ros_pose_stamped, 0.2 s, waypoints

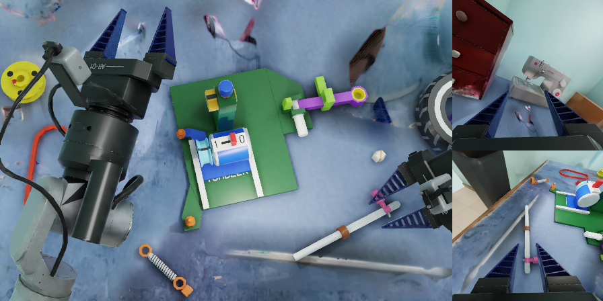R 278 -263 46, -31 71 -63, 90 44 5, 39. L 530 91 201, 96 -25 10, -26 -82 50, 79. Camera 155 -2 858, 27 -3 -96, -1 -100 3
right_pose: {position: {x: 0.2785, y: -0.2633, z: 0.0460}, orientation: {x: -0.466, y: -0.772, z: -0.249, w: 0.354}}
right_gripper: {position: 0.0392}
left_pose: {position: {x: 0.5304, y: 0.0911, z: 0.2015}, orientation: {x: 0.665, y: 0.094, z: 0.685, w: 0.283}}
left_gripper: {position: 0.0792}

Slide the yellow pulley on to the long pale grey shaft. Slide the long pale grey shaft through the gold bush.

right_pose: {position: {x: 0.2784, y: -0.2633, z: 0.0461}, orientation: {x: -0.466, y: -0.771, z: -0.249, w: 0.355}}
right_gripper: {position: 0.0385}
left_pose: {position: {x: 0.5217, y: 0.1460, z: 0.1677}, orientation: {x: 0.686, y: 0.119, z: 0.688, w: 0.204}}
left_gripper: {position: 0.0799}
